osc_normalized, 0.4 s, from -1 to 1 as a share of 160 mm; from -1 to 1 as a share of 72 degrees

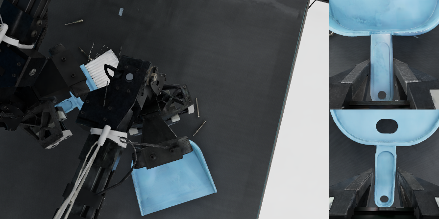R 127 -17 59, -11 -13 -99, -74 67 -1, 24. L -71 -37 60, -17 26 -95, 84 54 0, 23. Camera -109 8 693, 5 -13 -99, -96 -27 -1

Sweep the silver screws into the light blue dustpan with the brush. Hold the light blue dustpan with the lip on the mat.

[0.038, -0.266, 0.052, 0.019, -0.027, -0.189, 1.00, 0.053, 0.015, 0.013, 0.002, -0.002, 0.229, 1.00]
